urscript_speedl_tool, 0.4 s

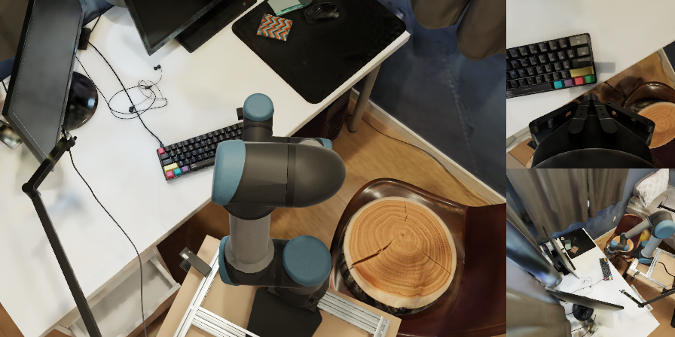R 12 1551 696, 0 100 0, 98 0 18, 1. Camera 1603, 0 92 39, 100 0 0

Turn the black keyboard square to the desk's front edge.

speedl(in_tool([0.042, -0.006, 0.032, 0.00, 0.00, -0.01]), a=5)
rq_move(255)
